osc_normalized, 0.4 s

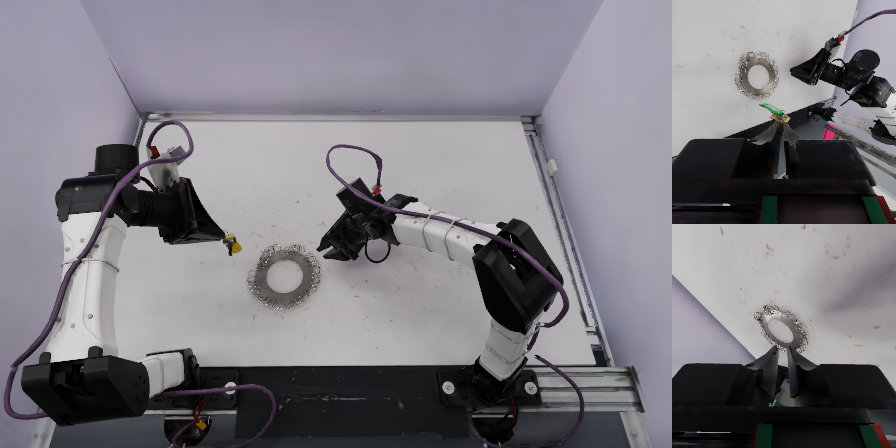R 282 27 89, 29 43 -86, -51 -69 -52, 12. L 224 220 267, 38 -57 -72, 4 -77 63, 3. Camera -172 9 946, 52 0 -86, -1 -100 0

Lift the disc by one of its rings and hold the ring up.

[0.021, 0.041, -0.049, 0.008, -0.007, -0.018, 0.73, -0.026, 0.013, 0.028, -0.171, 0.247, 0.325, 1.00]
